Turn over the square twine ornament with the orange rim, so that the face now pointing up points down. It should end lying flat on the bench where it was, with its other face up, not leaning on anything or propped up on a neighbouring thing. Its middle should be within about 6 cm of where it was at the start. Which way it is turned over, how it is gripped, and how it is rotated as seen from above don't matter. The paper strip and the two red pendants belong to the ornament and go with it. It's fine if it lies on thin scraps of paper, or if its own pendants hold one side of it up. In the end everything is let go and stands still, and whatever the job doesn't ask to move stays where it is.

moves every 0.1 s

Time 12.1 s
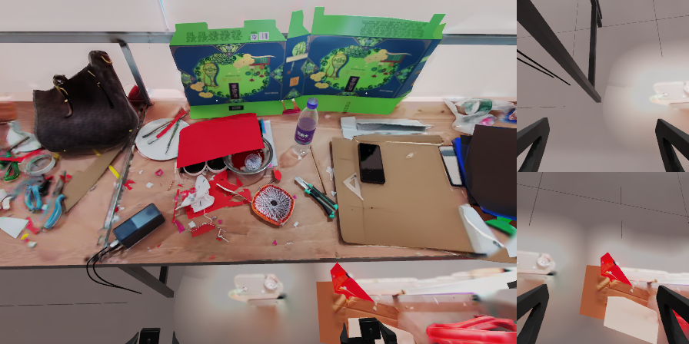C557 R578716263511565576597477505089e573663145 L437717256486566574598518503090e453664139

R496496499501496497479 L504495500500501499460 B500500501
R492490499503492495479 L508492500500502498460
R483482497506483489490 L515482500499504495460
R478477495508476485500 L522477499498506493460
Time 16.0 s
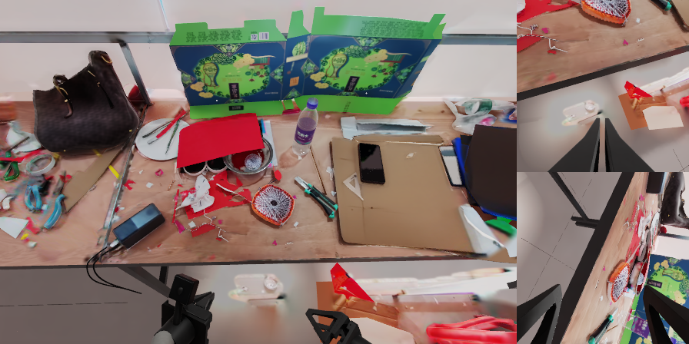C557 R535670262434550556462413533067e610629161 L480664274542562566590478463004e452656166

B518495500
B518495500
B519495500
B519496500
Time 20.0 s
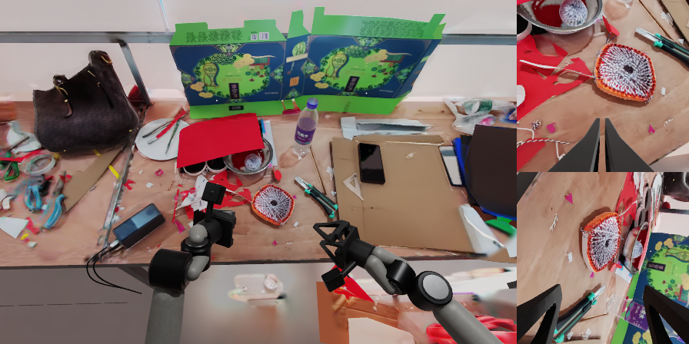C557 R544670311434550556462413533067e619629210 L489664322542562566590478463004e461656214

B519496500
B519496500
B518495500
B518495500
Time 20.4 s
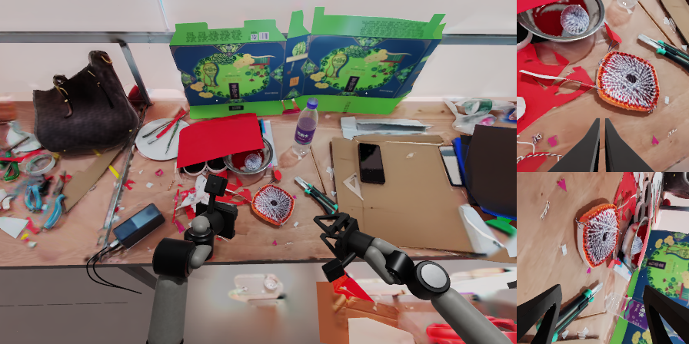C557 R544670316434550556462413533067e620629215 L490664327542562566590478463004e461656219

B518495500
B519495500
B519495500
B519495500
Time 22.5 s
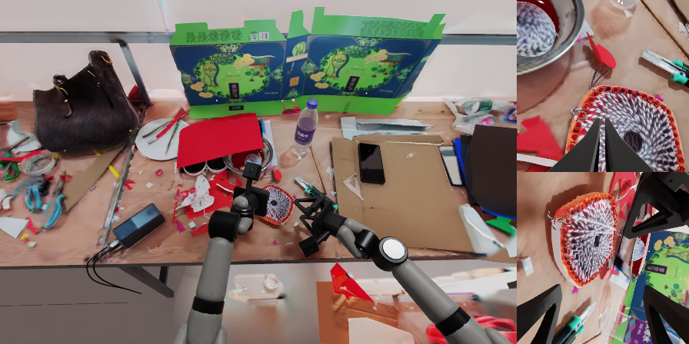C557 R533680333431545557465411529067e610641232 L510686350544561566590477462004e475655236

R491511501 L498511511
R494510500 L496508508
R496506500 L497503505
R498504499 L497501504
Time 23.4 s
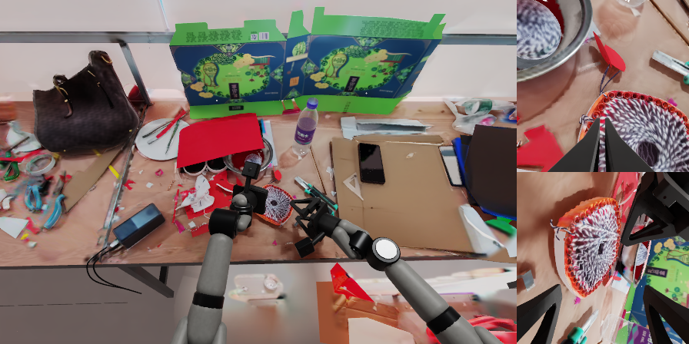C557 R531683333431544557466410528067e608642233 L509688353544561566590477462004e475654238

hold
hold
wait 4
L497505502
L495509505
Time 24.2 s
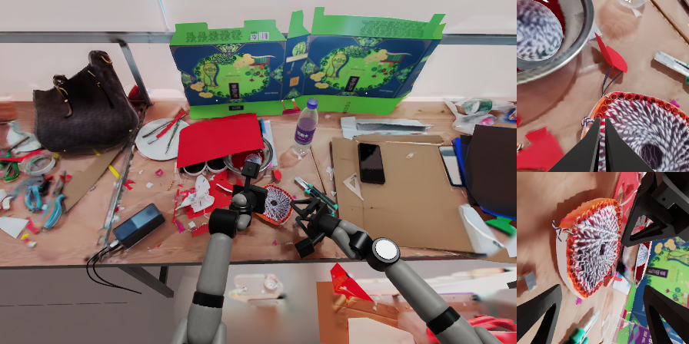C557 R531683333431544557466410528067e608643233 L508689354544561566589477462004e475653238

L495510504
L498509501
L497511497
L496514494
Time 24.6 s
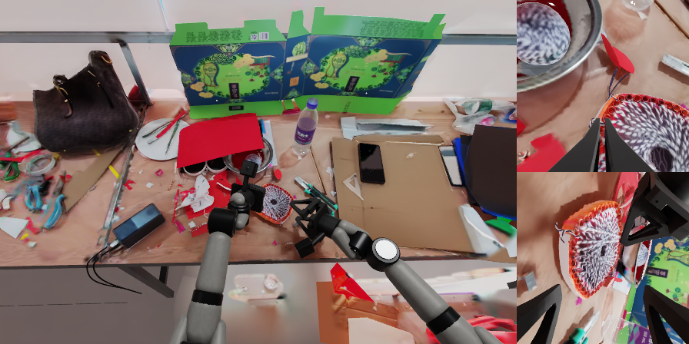C557 R531683333431544557466410528067e608643233 L508690355544559567589478461004e475652239

L492515495
L490516497
L486516501497500501500
L482515504497500502500
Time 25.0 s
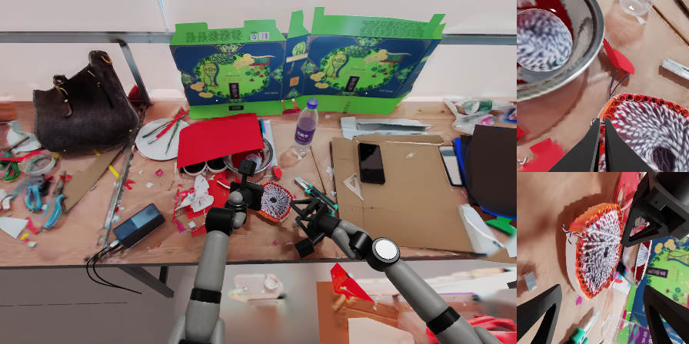C557 R531683333431544557466410528067e608643233 L507690357547557567588476459004e474652240

L484515501497499503500
L488515496497498503500
L492514494497499502500
L492514494497499502500
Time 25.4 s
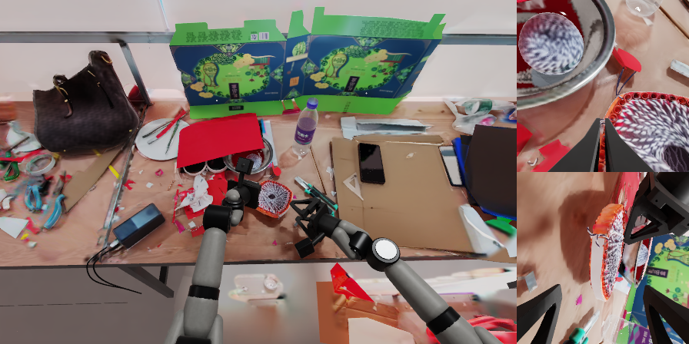C557 R531683333431544557466410528067e608643233 L505690359546558567588477459004e474650241

L492514494497499502500
L492514494497499502500
L493514494497499502500
L493514494497499502500
R496501504 L493514494497499502500
R492503508 L493514494497499502500
R487501512 L493513494497499502500
R484496516 L493514494497499502500
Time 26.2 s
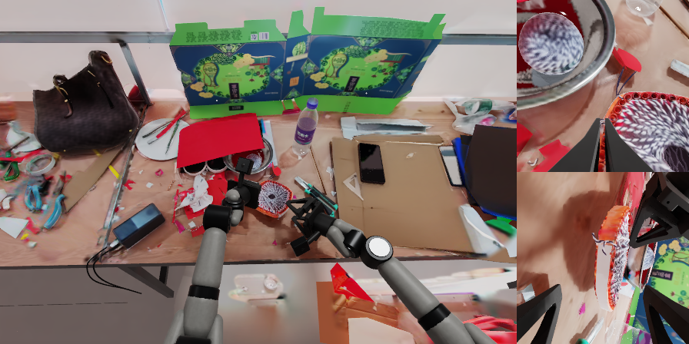C557 R528686336431545557466411529067e604644235 L505690359546558567588477459004e474650241

R484494518 L493514494497499502500
R484495517 L493513494497499502500
R487495514500500500495 L493514494497499502500
R488495511500500500495 L493514494497499502500
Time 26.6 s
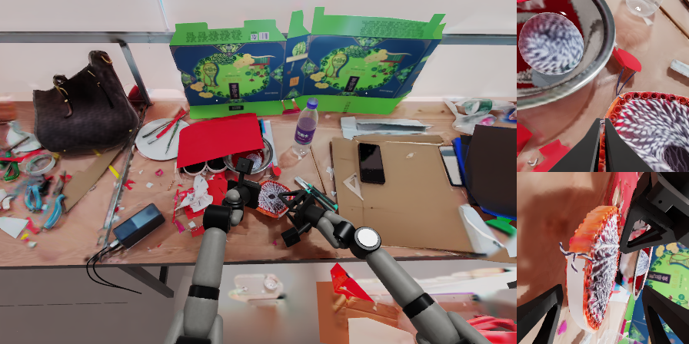C557 R523685341431544557467410529064e598644240 L505690359546558567588477459004e474650241

R493496507501500500479 L493514494497499502500
R496498504500500499482 L493514494497499502500
R499498503500500499473 L494514493497499502500
R499496503500500500482 L494514493497499502500
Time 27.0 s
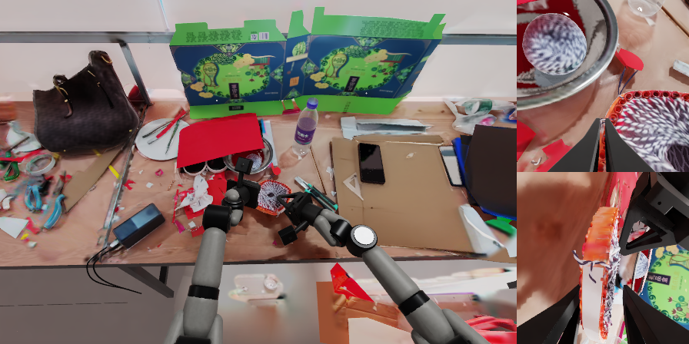C557 R521686342431544557467410529028e596644241 L504690359545558568589478460005e474650241

R499496502500500500492 L495514493497499501500
R499495502 L495513493497499501500
R500496502 L496513493497500501500
R501498502 L496513493497499501500
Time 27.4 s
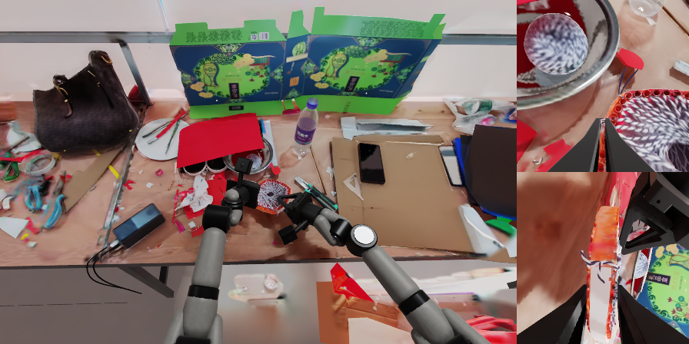C557 R521685342431544557466410529024e596644241 L504690359545558568589478460005e474650241

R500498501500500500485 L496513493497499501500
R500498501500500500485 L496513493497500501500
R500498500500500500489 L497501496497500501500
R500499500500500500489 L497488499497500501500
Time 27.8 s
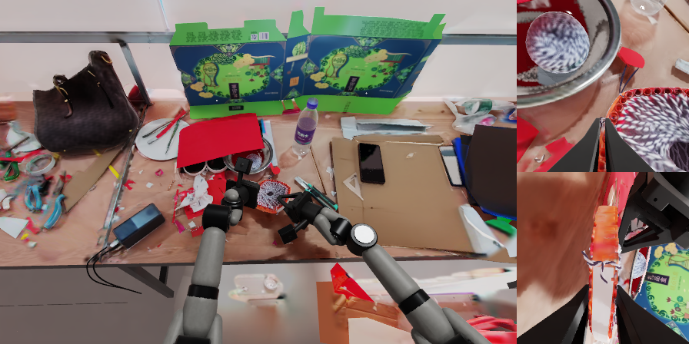C557 R521685342431544557466410528021e596644241 L503690358545560567589478460005e473650242

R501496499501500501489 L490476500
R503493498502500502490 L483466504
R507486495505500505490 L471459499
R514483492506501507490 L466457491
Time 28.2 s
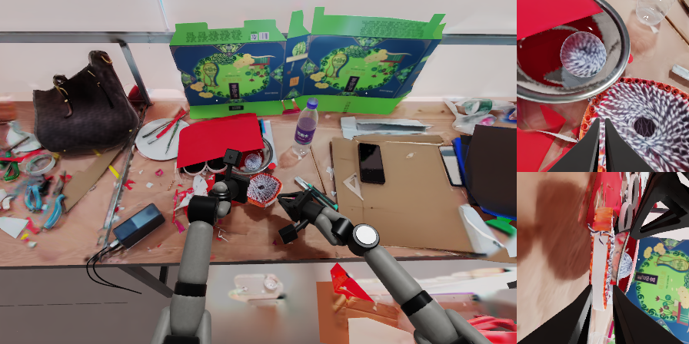C557 R521679341428538558470407524011e598644239 L495678357544561566589477461005e467648241

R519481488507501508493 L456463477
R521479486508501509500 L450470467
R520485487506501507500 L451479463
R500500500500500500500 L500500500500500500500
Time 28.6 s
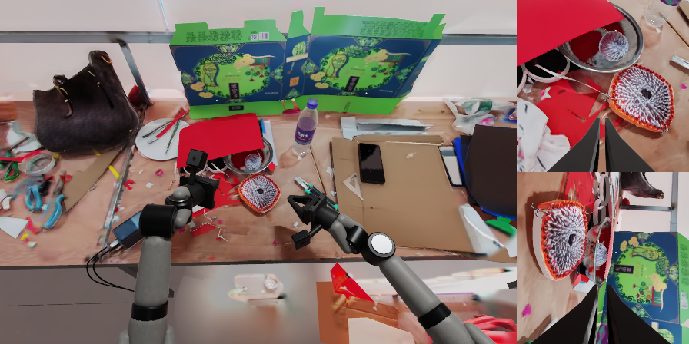C557 R526672337425526561480403516007e604645234 L475668347542561567590479463005e456649233

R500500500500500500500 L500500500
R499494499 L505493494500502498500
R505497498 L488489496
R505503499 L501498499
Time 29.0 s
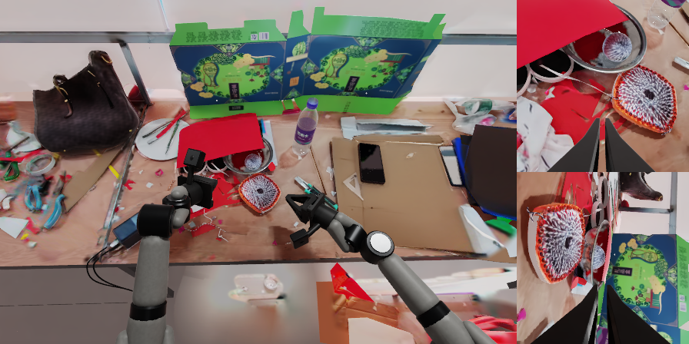C557 R525671337425526560480403516007e604644235 L475667347543560567590478463005e455649233

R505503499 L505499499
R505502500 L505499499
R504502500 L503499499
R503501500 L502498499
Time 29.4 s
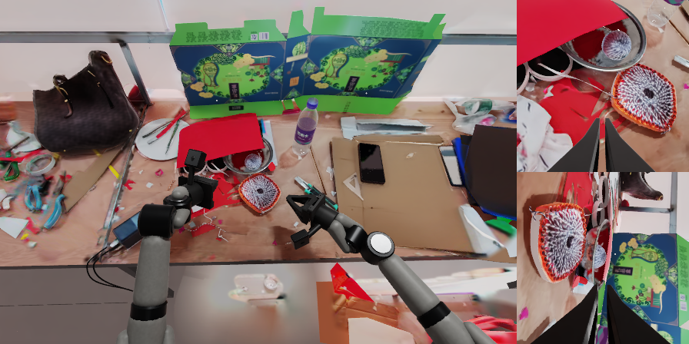C557 R526671337425525561480403516007e604644235 L476667347543561567590478463005e455649233

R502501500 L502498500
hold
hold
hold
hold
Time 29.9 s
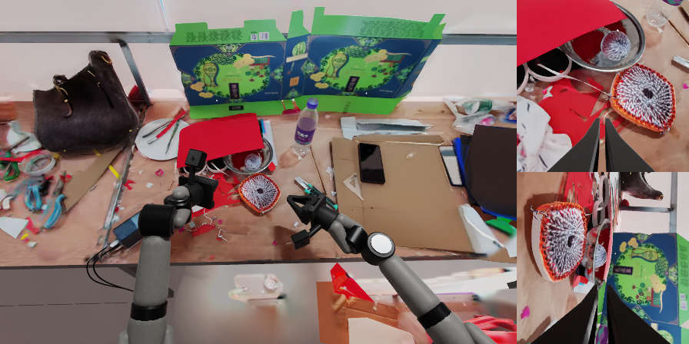C557 R526672337425525561480403516007e605644234 L476667347543561567590478462005e456650233

R503497497499501499540 L527506501502500502516
R506495494498501498540 L553512501503500505516
R510493488496502496540 L575520501504502506509
R515494485495503494527 L571523503506501507500
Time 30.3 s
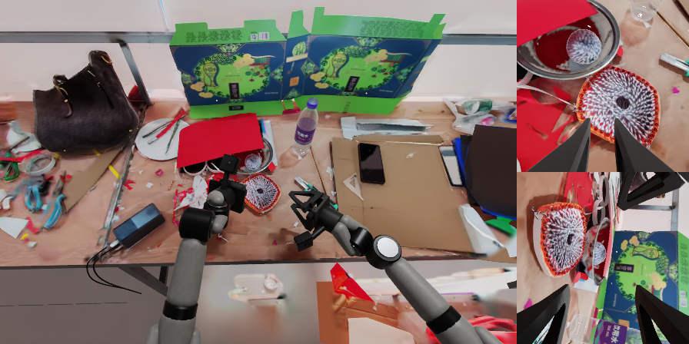C557 R528668334426529561478404519059e609642232 L497673348538561569591488461020e465654234

R516499483495503493515 L553525503505500507500
R517504483494503493500 L537530501504499507500
R516505482494503494500 L520526503504498506500
R515504483494503494500 L511524501503499505500
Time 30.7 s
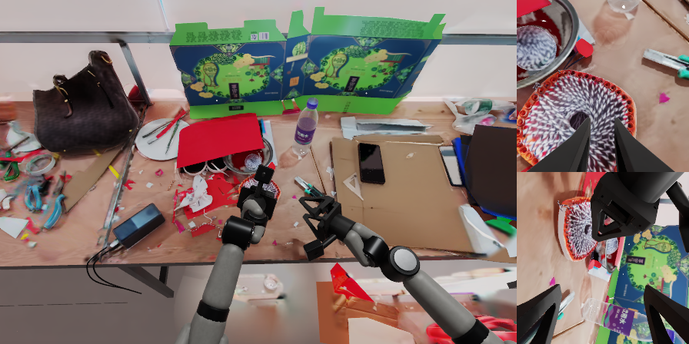C557 R535668327432538562472408526068e617638226 L512684349532561573592499461020e474656234

R512504486495503495500 L505517501501500503500
R510503489496502496500 L501513501
R505503494497501497500 L499512502
R502502498 L500514502
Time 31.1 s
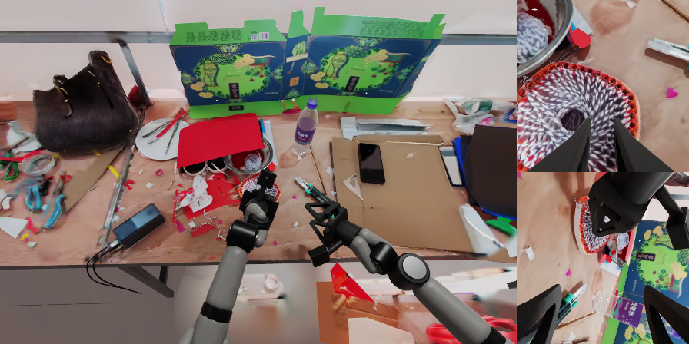C557 R539669324435543562469410530068e621635223 L513689349530561573592501461020e475657233

L500516497
L501515493
L506514487
L512512481
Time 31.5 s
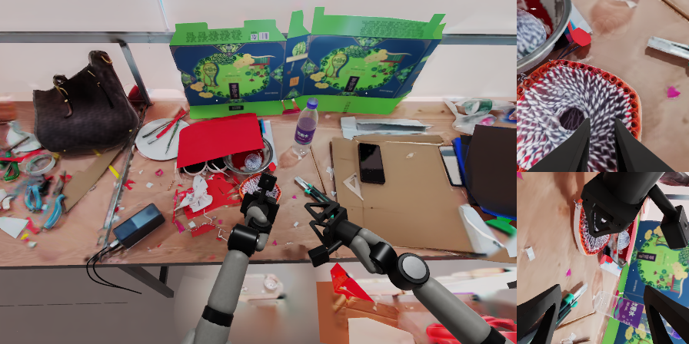C557 R538669324435544562469410530068e621635223 L514690348530559575592502462020e476658231

L521512473
L525512469
L522513472
L517513476497500500500
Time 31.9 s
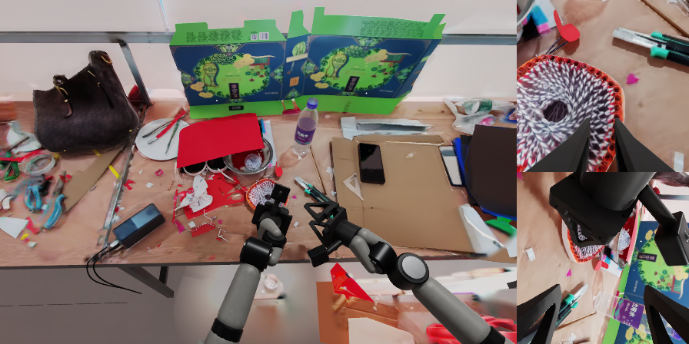C557 R538669324435544562468410531068e621635223 L522690340530559575592502462021e478662227

L508501488
L504490496497501500500
L496472494
L492457488
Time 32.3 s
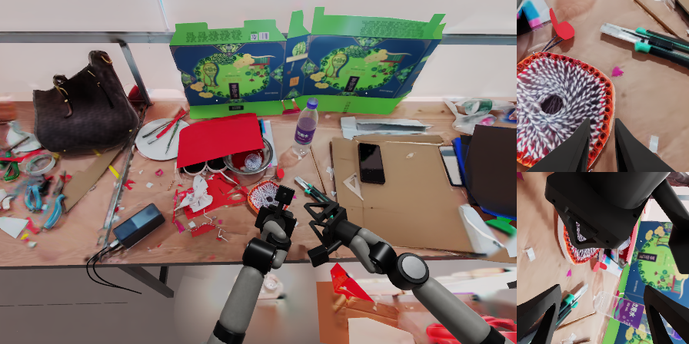C557 R538669324435544562468410531068e621635223 L524684336531562572592500461021e478662226

L489456486
L485468486e498503494
L488484493e501503495
L495497498
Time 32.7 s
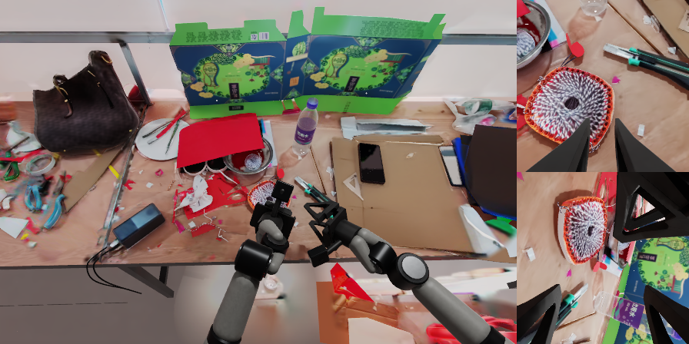C557 R538669324435544562468410531068e621635223 L521672331531560573592501460021e477663224

L497504500
L497502500
L497501501
L497502501
L497501501
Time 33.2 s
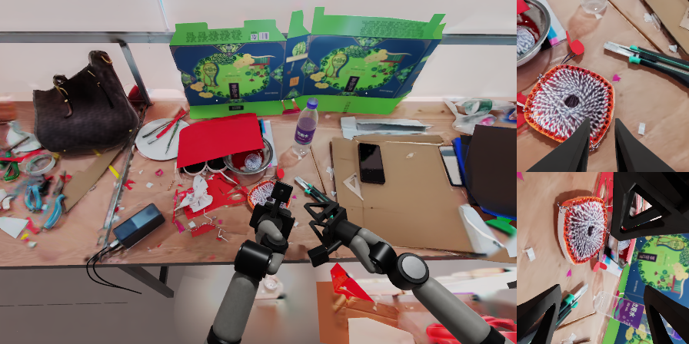C557 R538669324435544562468410531068e621635223 L520672331531561573592501461021e477663224

hold
hold
hold
R496503505 L494506513498500498487
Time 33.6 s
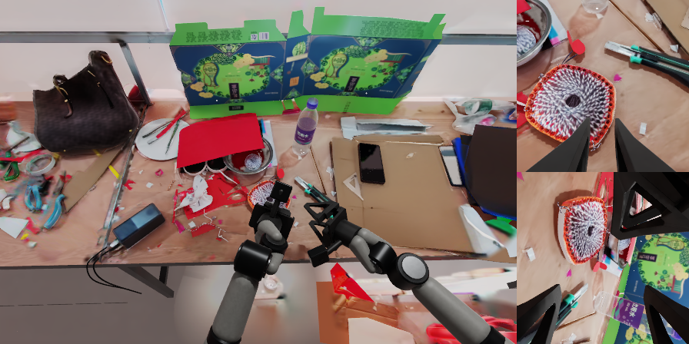C557 R538669324435544562468410531068e620635224 L520673332531561573592500461016e477662225

R492505510 L489511527497501495487
R485510515 L484514538496501492500
R480512517501498501500 L486512542496502490505
R480515515501497502500 L486513537497502491500
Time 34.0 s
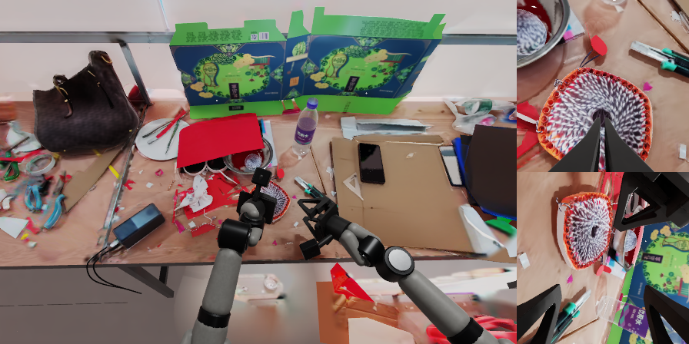C557 R534675330436545562467411531068e614640228 L511682345538563568591488460004e475658232

R481516514 L488511532497502492500
R483514512 L492510524497502493500
R483513510 L492507520499501494500
R486509507 L496503514500501496500
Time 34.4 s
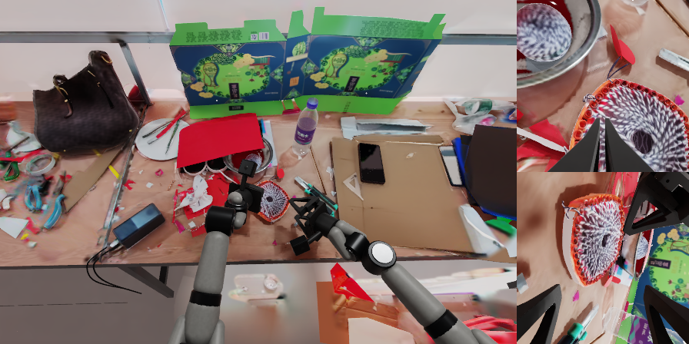C557 R530683334436545562467411531068e608644232 L506688354544563564589479460004e474653239

R489506505 L497503510
R491500502 L500498507
R494497501 L502495504
R494496500 L502495502
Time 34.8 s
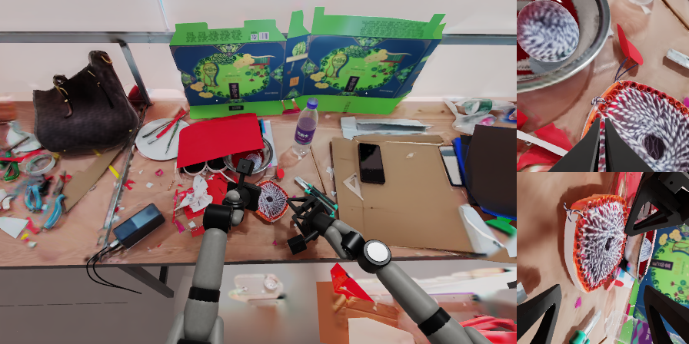C557 R529684335436545562468411531068e606645233 L505689355545562564589477460004e474651240

R494497499 L502495502
R494497499 L502496502
R497498500 L502497502
R499499500 L501496502
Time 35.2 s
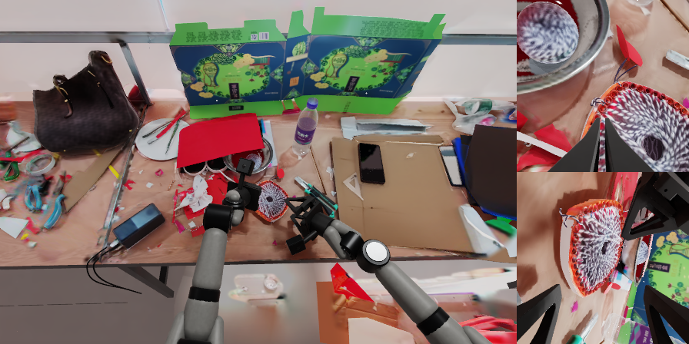C557 R528684335434544561468410530068e605645233 L505689355545562564589478459004e474651240

L501496502
hold
hold
hold
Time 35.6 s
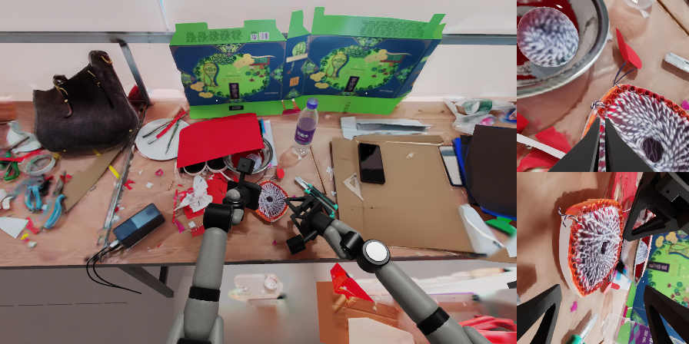C557 R528683335434544561468410530068e605645233 L505688356545562564589478459004e474651241

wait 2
L498504503
L495507505
L495510503
L496510500
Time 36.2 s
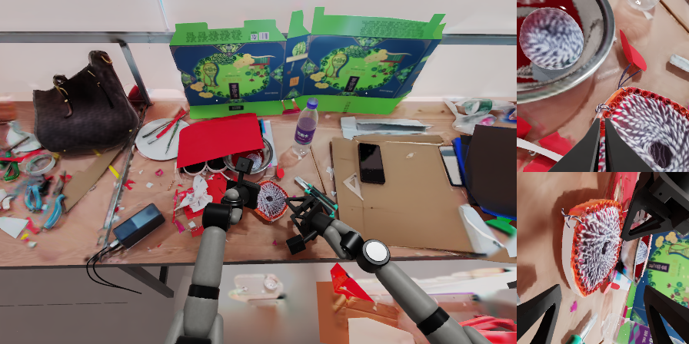C557 R528683335434544561468410530068e605645233 L504690357546561565588477459004e474650241

L496512497
L494514495
L490515497
L488515499
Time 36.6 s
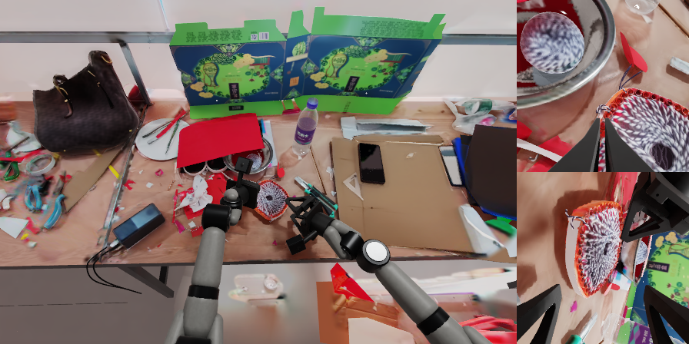C557 R528683335434544561468410530068e605645233 L504690358547559566588477458004e474650242

L485515503
L482514505498499502500
L485514501497499503500
L492513497497500502500
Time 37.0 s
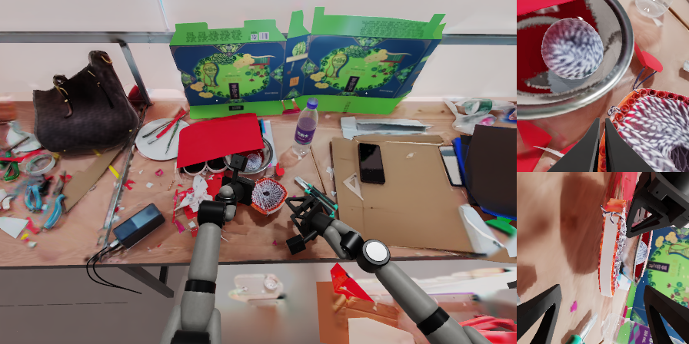C557 R528683335434544561468410530068e605645233 L501690361547559566588477458005e473648244

L494512495497500502500
L495512495498499502500
L495512495498499502500
L495512495
L496511494
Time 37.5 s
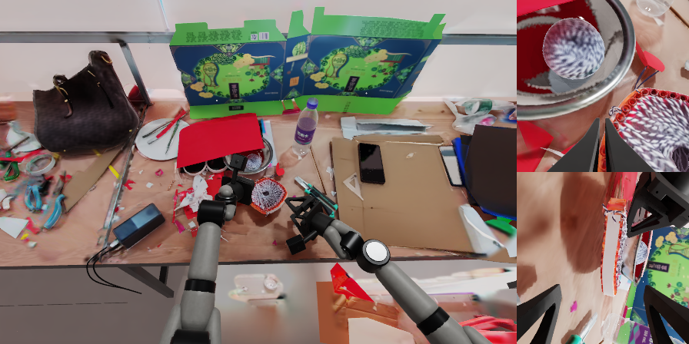C557 R528683335434544561468410530068e605645233 L500690361547559566588478458005e473647244

L496511495
R496500504 L496511495
R492501508 L496510495
R487501512 L496510495
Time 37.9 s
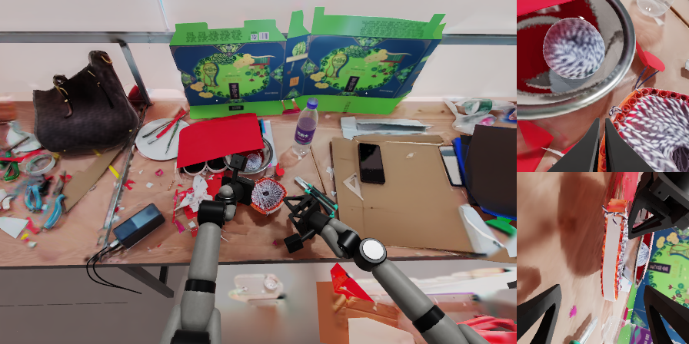C557 R526684337434544561468410530068e603645234 L500691361547559566588478458005e473648244

R485499514 L496510495
R485498515 L496511495
R485499515 L496511495
R488500512500500499494 L496511495
